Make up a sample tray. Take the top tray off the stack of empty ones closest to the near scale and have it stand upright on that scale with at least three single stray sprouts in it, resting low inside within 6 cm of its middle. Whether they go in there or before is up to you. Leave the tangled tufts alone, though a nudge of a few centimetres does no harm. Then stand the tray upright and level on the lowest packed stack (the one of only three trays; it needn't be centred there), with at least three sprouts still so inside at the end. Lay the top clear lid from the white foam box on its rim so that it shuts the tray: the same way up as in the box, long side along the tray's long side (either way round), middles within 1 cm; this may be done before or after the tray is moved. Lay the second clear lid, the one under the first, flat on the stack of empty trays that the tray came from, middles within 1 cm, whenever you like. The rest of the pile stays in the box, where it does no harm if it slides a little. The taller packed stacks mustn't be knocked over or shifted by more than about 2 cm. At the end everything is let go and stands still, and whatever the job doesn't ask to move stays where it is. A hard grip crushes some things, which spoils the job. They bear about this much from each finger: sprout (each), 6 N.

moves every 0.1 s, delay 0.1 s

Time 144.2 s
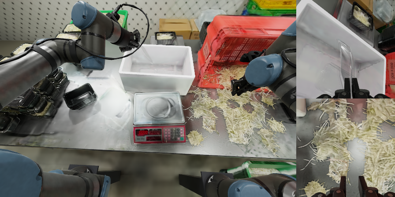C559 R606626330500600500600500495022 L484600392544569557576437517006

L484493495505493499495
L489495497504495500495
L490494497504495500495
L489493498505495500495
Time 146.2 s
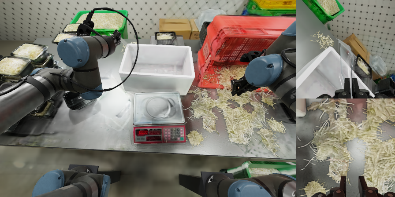C559 R606626330500600500600500495022 L460590386516545588564427525006

L483504497503493498495
L483504496503493497495
L487503497502494498495
L487504497502494498495
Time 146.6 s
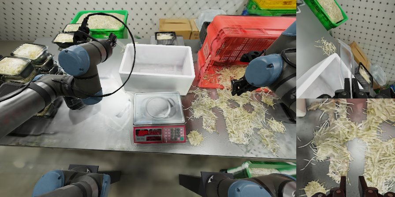C559 R606626330500600500600500495022 L455591385510541591560425527006

L488505497502494498495
L485508496502494497495
L485508496502494497495
L484508496502494497495
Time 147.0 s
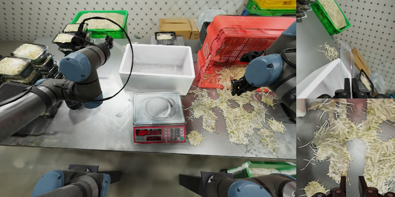C559 R606626330500600500600500495022 L450593383505538592555422530006

L485507496502493498495
L489506498501495498495
L490506498501496498495
L490507496501496498495
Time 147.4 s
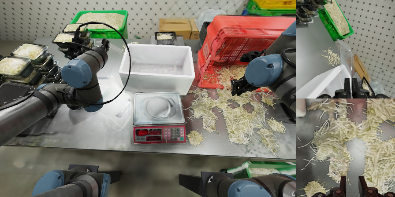C559 R606626330500600500600500495022 L445595382499536593551420532006

L486509495501494497495
L485510495501494497495
L486510495501494497495
L485509495502494497495
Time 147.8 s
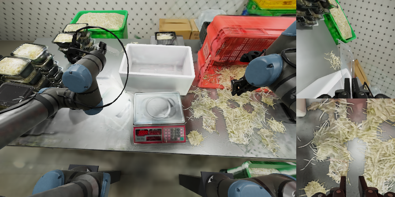C559 R606626330500600500600500495022 L441598380495535594546418533006

L487508496501495498495
L488508495501495498495
L488509495501495498495
L487510494502494497495
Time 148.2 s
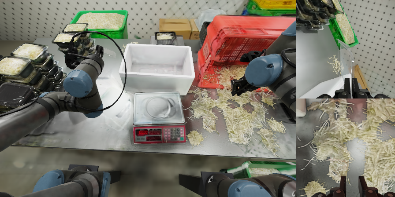C559 R606626330500600500600500495022 L436600379490533594541416535006

L487510494501495497495
L486510494501495497495
L486509493501495497495
L486509493502494497495
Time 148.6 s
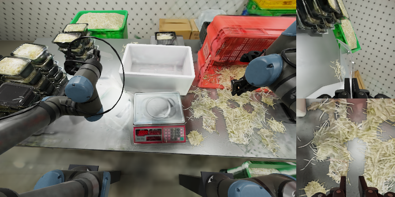C559 R606626330500600500600500495022 L432604376485532593536414536006

L491507496501496498495
L491508496500496498495
L490508495500496498495
L487510492501495497495
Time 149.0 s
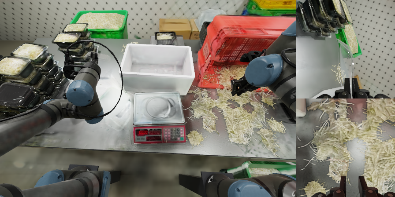C559 R606626330500600500600500495022 L428607374480532593530412537006

L487509492502495497495
L487510492501495497495
L487510493501495497495
L487510492501495497495
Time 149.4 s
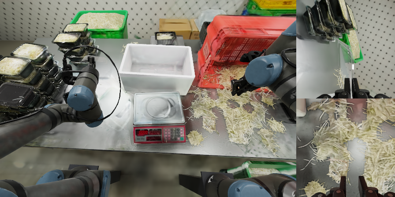C559 R606626330500600500600500495022 L424609371476531592526410536006

L490508494501496498495
L490508493501496498495
L490508493501495497495
L488509491501495497495
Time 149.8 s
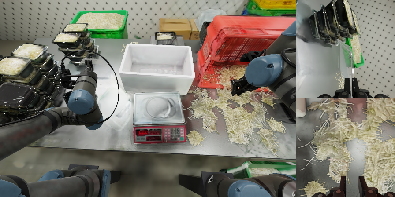C559 R606626330500600500600500495022 L420612369472530591521409536006

L488509491501495497495
L488509491501495497495
L488510491501495497495
L488510491501495497495
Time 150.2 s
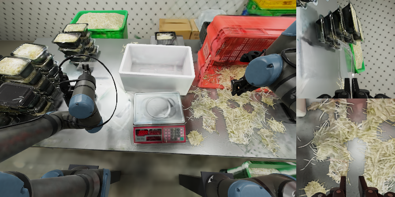C559 R606626330500600500600500495022 L416616365467530590514408536006

L489509492501496498495
L490508492501495497495
L490508491501495498495
L489509489501495497495
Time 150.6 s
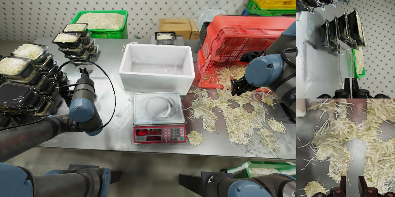C559 R606626330500600500600500495022 L413618362464530588510407535006

L489509489501496497495
L489509489501495497495
L490508490501495497495
L489508490501495498495
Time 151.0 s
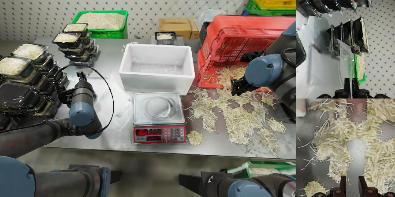C559 R606626330500600500600500495022 L409621359460530587504406534006

L490508491501496497495
L490508490501496498495
L490508489501495497495
L490508488501495498495
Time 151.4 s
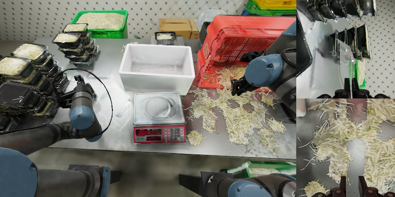C559 R606626330500600500600500495022 L405624355456530585500406533006

L490508488501495497495
L490508488501495497495
L490508488501495497495
L490507488502495497495
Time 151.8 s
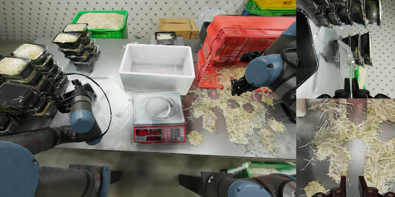C559 R606626330500600500600500495022 L402626351452530582494405532006

L491507489501496498495
L491506490501496498495
L492506490501496498495
L493505491501496498495
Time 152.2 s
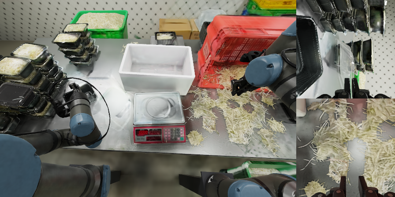C559 R606626330500600500600500495022 L399629347449530581490405530006

L494505492501497498495
L495504493501497499495
L495504493
L496503494500498499495
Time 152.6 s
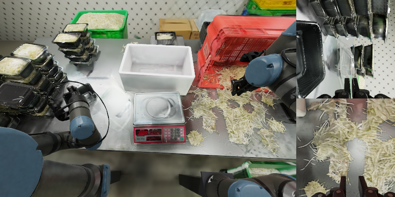C559 R606626330500600500600500495022 L397630344447530579487405528006

L496503494500498499495
L497502495
L496503495501498499495
L497502496
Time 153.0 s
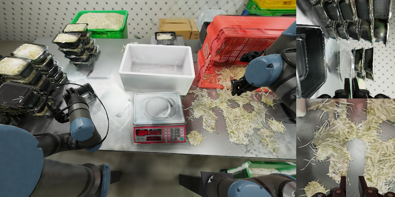C559 R606626330500600500600500495022 L396631342445530578485405527006

L497502497500498499495
L498502497
L498502497500498499495
L498501498
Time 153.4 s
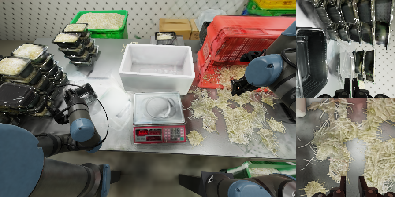C559 R606626330500600500600500495022 L395632340444531577484405526006

L498501498
L498502498
L498501498
L498501498500499499495
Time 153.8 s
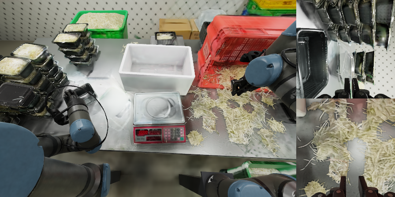C559 R606626330500600500600500495022 L394632340444531577483405526006

L498501498
L498502497
L498502497501499500495
L499502498
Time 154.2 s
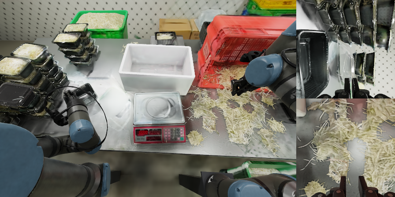C559 R606626330500600500600500495022 L394632339443531576482405525006

L499502498
L499501498
hold
hold
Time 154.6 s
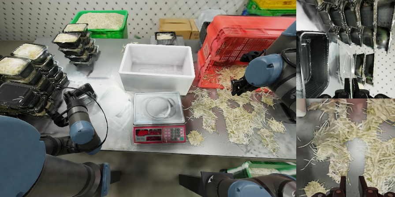C559 R606626330500600500600500495022 L393633338443531576482405524006

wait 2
L498505503
L495515508500499500495
L493525511
L494524510
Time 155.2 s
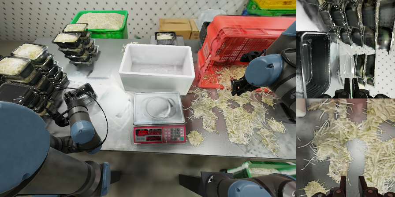C559 R606626330500600500600500495022 L392636339442531576482405524006

L497514505
L499504502
hold
hold
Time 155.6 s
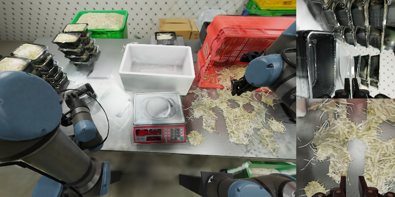C559 R606626330500600500600500495022 L391641341442531576481405524006

hold
L501504499
L502508498
L503511496500500500514
L503510496499500500507
L504513496497500498513
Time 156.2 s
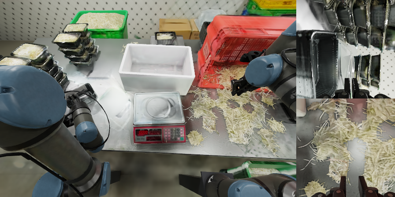C559 R606626330500600500600500495022 L392643341442530576482405524011

L503514496496500497500
L503516496495500496506
L503514496495500496500
L502512497496500497500
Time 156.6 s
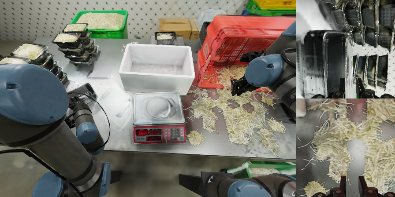C559 R606626330500600500600500495022 L393648339443536574478407529018

L502510498496500497506
L501510499496500497506
L501510499496500497506
L500509499497500497500
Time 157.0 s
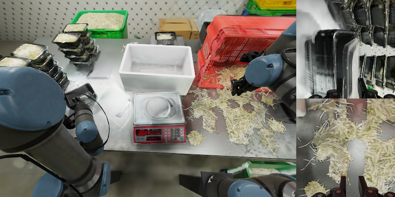C559 R606626330500600500600500495022 L394651339445542572475409533024

L500508499497500498500
L500508500497500497500
L500507500497500498500
L500506500498500498506
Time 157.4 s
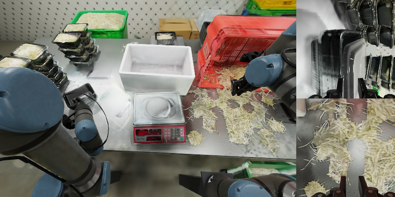C559 R606626330500600500600500495022 L394654338446546571472411537025

L500505499498500499506
L500505500498500498506
L500505499
L500504500498499498500
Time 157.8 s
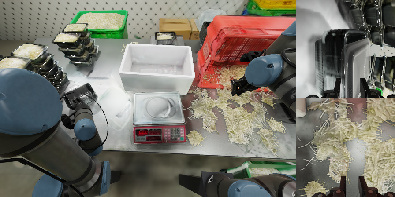C559 R606626330500600500600500495022 L394656338447549569470413539031

L500504500
L500504500
L500503500499500499500
L500503500
